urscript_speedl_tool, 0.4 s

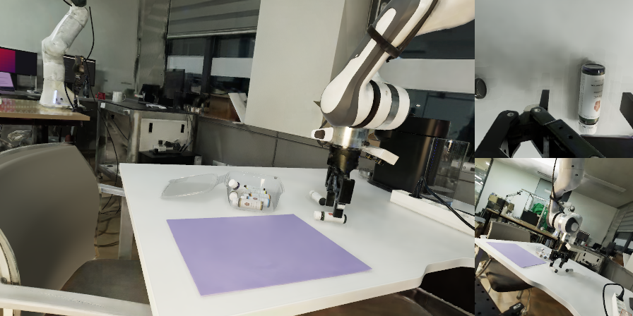R 280 246 730, 1 100 1, -5 1 -100, 76. Camera 275, 3 19 98, 99 -13 0

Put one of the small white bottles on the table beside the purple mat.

speedl(in_tool([-0.001, -0.001, -0.051, 0.01, -0.01, 0.00]), a=5)
rq_move(1)
